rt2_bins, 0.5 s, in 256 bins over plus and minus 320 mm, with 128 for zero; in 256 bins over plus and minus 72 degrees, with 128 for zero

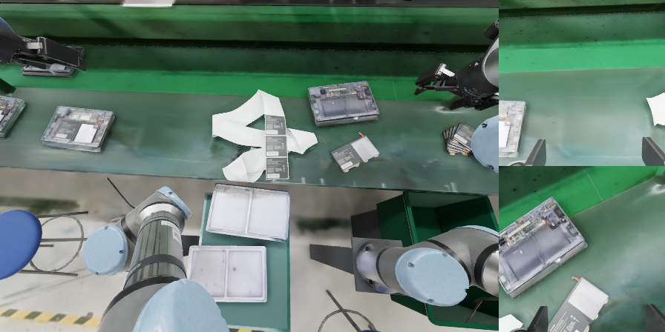R 419 -415 304, 33 -8 -94, -42 -91 -7, 88. L 370 441 431, 48 0 -88, -2 -100 -1, 87. Camera 51 15 753, 33 6 -94, 7 -100 -4

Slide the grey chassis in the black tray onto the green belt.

0 133 131 118 130 131 118 0 128 128 128 128 128 128 1
